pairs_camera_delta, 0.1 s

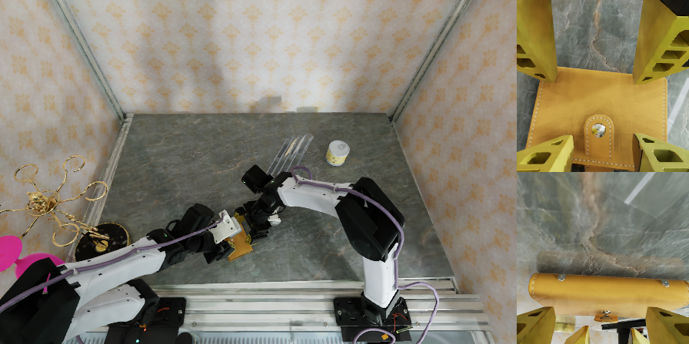R -48 187 838, -51 67 54, 48 74 -46, 56. L -88 209 815, 54 19 82, 51 70 -50, 34. Camera 829, 2 -56 -83

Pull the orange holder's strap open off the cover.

R: position x=+5 y=+17 z=+11 rotation rx=-1.5 ry=+0.9 rz=-2.4 grip=-1 | L: position x=+3 y=-2 z=+4 rotation rx=+2.0 ry=+1.5 rz=+0.2 grip=-2
